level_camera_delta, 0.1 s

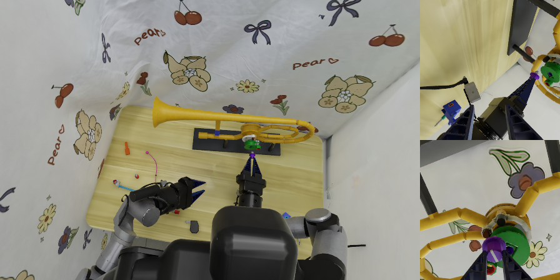R 187 1139 429, 10 15 98, -94 -31 14, 17. L -12 1129 311, 67 59 44, 8 -66 75, 33. Camera 1292, 1 91 41, 100 -1 0

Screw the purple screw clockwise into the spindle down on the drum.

R494490500506496480483 L500500500500500500501
